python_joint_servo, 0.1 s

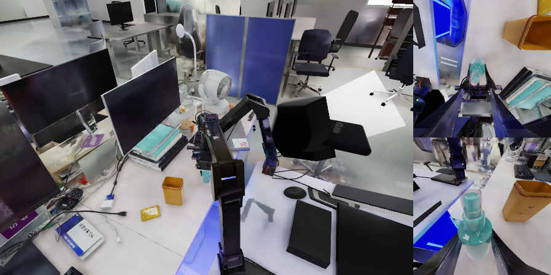R joints 25 108 62 -27 -65 -76, 250 -20 84, -29 87 -40, 94 34 4, 45. L joints -51 104 102 -75 -1 -161, 238 3 198, 12 -15 -98, 94 34 6, 46. Camera -49 594 825, 35 -71 -61, -90 -44 0
right.servo_j([0.428, 1.888, 1.074, -0.463, -1.139, -1.335])
right.gripper.move(0.045)
left.servo_j([-0.897, 1.817, 1.786, -1.314, -0.020, -2.816])
left.gripper.move(0.046)

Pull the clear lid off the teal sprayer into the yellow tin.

right.servo_j([0.428, 1.887, 1.073, -0.463, -1.140, -1.335])
right.gripper.move(0.000)
left.servo_j([-0.896, 1.813, 1.770, -1.301, -0.020, -2.816])
left.gripper.move(0.045)
